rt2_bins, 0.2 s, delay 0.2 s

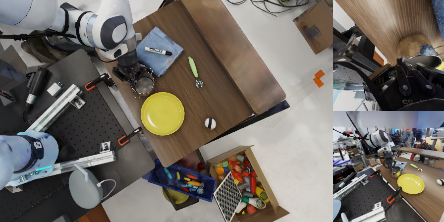R 426 57 61, -25 -51 -82, 91 -41 -3, 5. Camera 429 -213 906, 7 12 -99, 86 -52 0

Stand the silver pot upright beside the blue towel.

0 128 128 128 128 128 128 254
